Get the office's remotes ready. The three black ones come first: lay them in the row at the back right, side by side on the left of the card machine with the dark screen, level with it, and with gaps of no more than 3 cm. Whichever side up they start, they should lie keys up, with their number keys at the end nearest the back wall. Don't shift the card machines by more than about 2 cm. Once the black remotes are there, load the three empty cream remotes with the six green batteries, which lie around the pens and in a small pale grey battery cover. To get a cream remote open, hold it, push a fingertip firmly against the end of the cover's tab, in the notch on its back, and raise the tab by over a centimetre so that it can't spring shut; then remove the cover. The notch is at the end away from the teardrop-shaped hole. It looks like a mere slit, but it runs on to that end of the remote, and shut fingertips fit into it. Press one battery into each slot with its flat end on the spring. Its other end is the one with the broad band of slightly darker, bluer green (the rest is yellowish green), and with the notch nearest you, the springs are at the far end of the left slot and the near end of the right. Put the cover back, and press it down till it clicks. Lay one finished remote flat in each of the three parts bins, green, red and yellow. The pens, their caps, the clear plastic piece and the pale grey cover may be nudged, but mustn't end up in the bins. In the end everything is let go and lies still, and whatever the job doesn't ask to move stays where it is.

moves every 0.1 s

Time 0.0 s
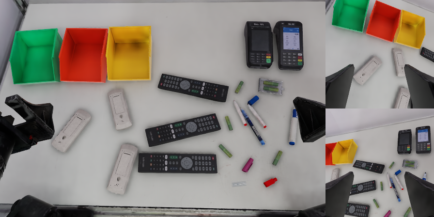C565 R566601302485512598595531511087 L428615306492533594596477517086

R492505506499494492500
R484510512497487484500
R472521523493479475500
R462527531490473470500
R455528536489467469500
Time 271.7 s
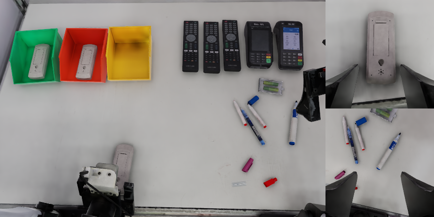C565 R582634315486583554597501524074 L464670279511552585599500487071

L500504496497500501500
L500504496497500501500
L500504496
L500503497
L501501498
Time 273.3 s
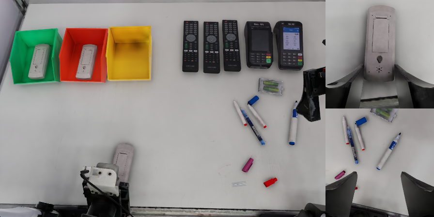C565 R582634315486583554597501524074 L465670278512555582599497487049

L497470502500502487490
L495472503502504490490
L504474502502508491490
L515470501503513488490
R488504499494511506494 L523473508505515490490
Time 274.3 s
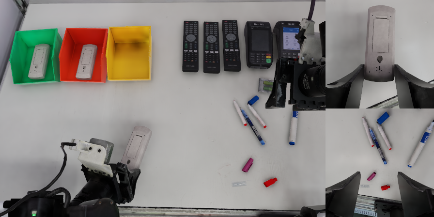C565 R566639317484591538598518499063 L474655285539549578592474470049

R431518501470539504482 L554489529513525504490
R432517500470540500489 L556490531514526505490
R430518503474538495492 L556493536512525505490
R430517505477536493500 L556493539511522505490
R430520509484529493489 L551494534508518501490
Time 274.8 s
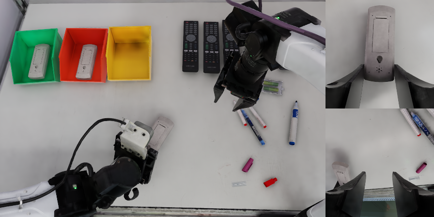C565 R532647323490599509589513455043 L485664298543555572586498449049

R431524510489524495489 L550489528507515496490
R450527502493517496492 L540495518505511495490
R466528496495511497500 L530503512503508496490
R483524493497507498500 L523504509502505496490
R489520495499505499500 L521502508501503495490
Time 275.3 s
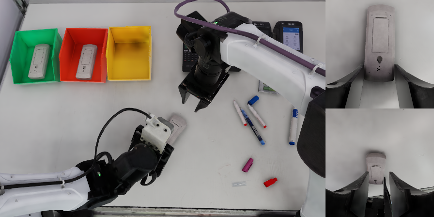C565 R515656327492600504581509442034 L492671302546558567581503441049

R494519493498503499500 L519498508501502495490
R496519489497501498500 L516500506501502496490
R498515489496500497500 L513499504500502496490
R499512489496500497500 L510499503500502497490
R500510489496500497500 L508499502500502498490
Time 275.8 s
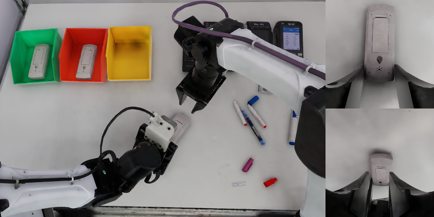C565 R513659327491600505580510440034 L495672303547557567581502441049

R501508489497500497500 L508498502500502498490
R501508489497500497500 L508498502
R501508489497500497500 L508499502
R501507490497500498500 L507499501
R502505493498500498500 L506498500
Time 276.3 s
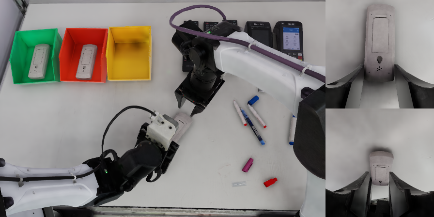C565 R513661325492600503580508440034 L496672304548556567581501441049

R503503496 L503498499
R502501498 L502498500
L502498500
hold
hold
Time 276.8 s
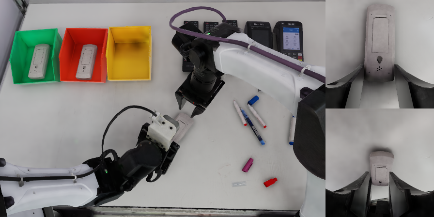C565 R513661324493600503580507440034 L496672303549557566580501440049

hold
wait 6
R500506500499501500483 L499501500
R499511498498502499483 L498503499499500501490
R499515497497503498479 L497504499
R499516496497503498490 L497504499
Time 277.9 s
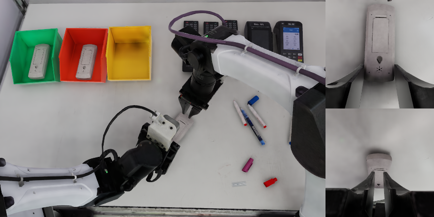C565 R513664323495600500579504439010 L496672303549557566580501440049

R499513497498502499486 L497504498
R499509499499502500493 L497504498
R498505502 L497504498
R497503503 L497504498
R498502503 L497504498
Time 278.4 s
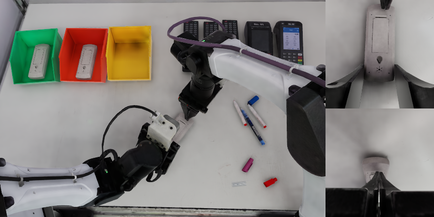C565 R514667322496600498578502438000 L496672303549557566580501440049

R498501503 L497504498
R498501502 L497504498
R498501502 L497504498
R499501502 L497504498
L497504498
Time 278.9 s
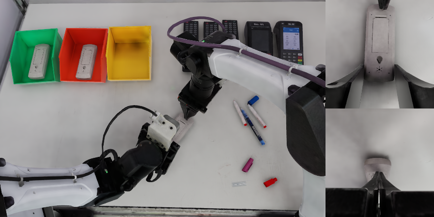C565 R513667322496600499578502438000 L496672303549557566580501440049

L497504498
L497504498
L497504499
L497504499
L497504499
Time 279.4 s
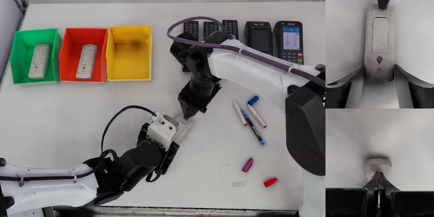C565 R513667322496600499578503438000 L496672303550556566580500440049

L497504499
L497504499
L498503499
R499504500500499499500 L498503499
R497509501500498499500 L498503499
R498512501499498499500 L498503499
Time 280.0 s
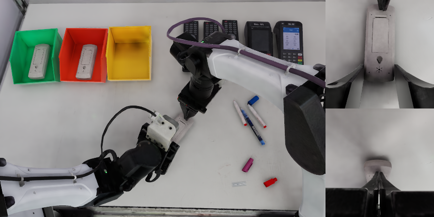C565 R513668322496600498578502438000 L496672303550556566580500439049

R498512501 L498503499
R498507500 L498503499
R498502500 L498503499
R498501500 L498503499
R498501499500499500500 L498503499
R497501498 L498503499
R497500498 L498503499
R495500494 L498503499
R492499491499499499500 L498503499
R491499490 L498503499
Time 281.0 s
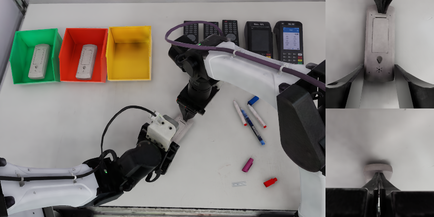C565 R513671322497600497579500438000 L496672303550556566580500439049

R492498490 L498503499
R494497492 L498503499
R493496492 L498503499
R493495492499499500500 L498503499
R493494493 L498503499
R493493493500499501500 L498503499
R493492493 L498503499
R493492493 L498503499
R493492493 L498503499
R493492493 L498503499
R493492493 L498503499
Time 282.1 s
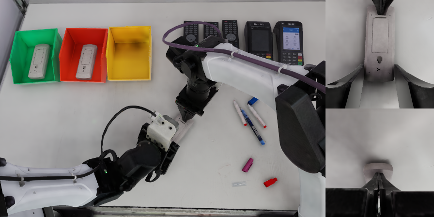C565 R512671322499600499579500438000 L496672303550556566580500439049

R493492493 L498503499
R493493493 L498503499
R493493493498499503500 L498503499
R494493494498499503500 L498503499
R494493494498499503500 L498503499
R494493494498499503500 L498503499
R494493494498499503500 L498503499
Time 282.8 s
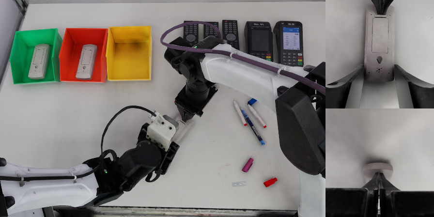C565 R512670322500600500579500438000 L496672303550556566580500440049

R495494494498499503500 L498503499
R495495494498500503500 L498502499
R495496494497500503500 L498502499
R495496494497499503500 L498502499
R495496494497499503500 L498502499
R495496494497499503500 L498502499
R495496494497499503500 L498502499
R495496494497499503500 L498502499
R495496494497499503500 L498502499
R495496494497499503500 L498502499
R495496494497499503500 L498502499
R498496498498499503500 L498502499
R502496502498499503500 L498502499
R502492503499498504500 L498502499
R501487505501498505500 L498502499
R505487510501498506500 L498502499
R510488516502498506500 L498502499
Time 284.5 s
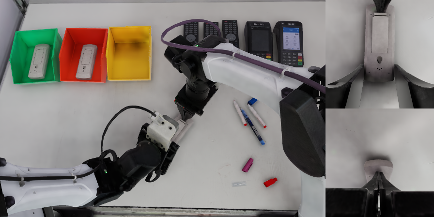C565 R512668322498600501579502439000 L496672303550556566580500440049

R514492520502500505500 L498502499
R518495525503503503500 L498502499
R515491520506504501540 L498502499
R512486515509505499540 L498502499
R504484505510503498535 L498502499
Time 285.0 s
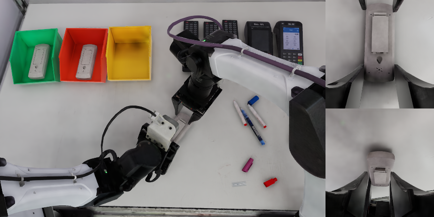C565 R510664321489599499579508439039 L496672303550556566580500440049

R501486498510503495500 L498502499
R500498494507503493500 L498502499
R504509497505504491500 L498502499
R511515505504505491500 L498502499
R514515510504506491500 L498502499
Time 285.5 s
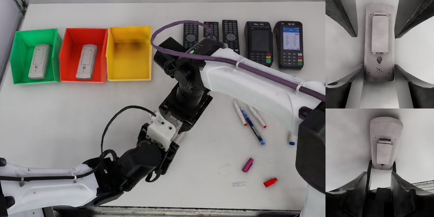C565 R503659312488599499581509442041 L496672303550556566580500440049

R515515514505505491500 L498502499
R515515515505504491500 L498502499
R516515517506504492500 L498502499
R518515520506505492500 L498502499
R518515522507505492500 L498502499
